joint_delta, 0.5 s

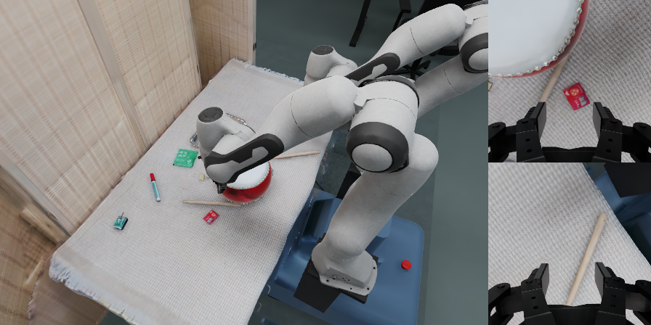R joints -2 -34 13 -170 11 137 77, 300 -202 175, -1 0 -100, -86 51 1, 46. L joints -6 -6 7 -144 1 138 84, 453 266 186, -1 1 -100, -79 61 1, 46. Camera 75 770 1092, 30 -55 -78, -88 -48 1

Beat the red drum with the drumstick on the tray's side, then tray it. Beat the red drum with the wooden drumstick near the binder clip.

R509604563463554646633501 L499640502579468563679499
